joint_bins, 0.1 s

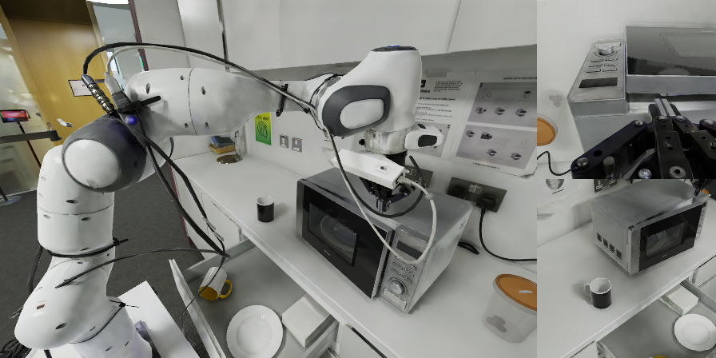R joints -26 19 -17 -76 13 105 -29, 563 -426 300, 23 -6 -97, 25 97 0, 0. Camera 44 -541 593, 66 63 -42, 68 -73 -3

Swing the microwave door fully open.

128 130 128 131 128 127 128 0
